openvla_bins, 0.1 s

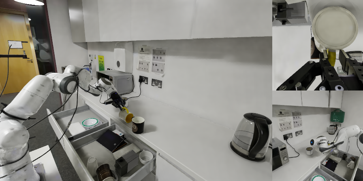R -106 153 1101, 55 70 -46, 76 -19 62, 27. Camera 580, 2 -95 -31

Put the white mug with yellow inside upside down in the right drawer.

129 128 128 128 128 127 0
